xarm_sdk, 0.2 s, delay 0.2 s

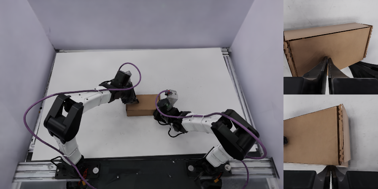R 278 -72 35, 69 29 -66, -2 -91 -42, 0. L 338 29 67, 40 -46 -80, 1 -86 50, 0. Camera -176 -4 969, 52 0 -85, -2 -100 -1
right.set_servo_cartesian([277.5, -72.1, 34.6, -147.8, -38.5, -22.9])
right.set_gripper_position(0)
left.set_servo_cartesian([338.4, 28.9, 67.2, 147.7, -19.8, 12.7])
left.set_gripper_position(0)

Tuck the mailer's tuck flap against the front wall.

right.set_servo_cartesian([284.8, -69.1, 36.4, -147.7, -39.2, -21.9])
left.set_servo_cartesian([338.2, 29.0, 67.2, 147.8, -19.7, 12.7])
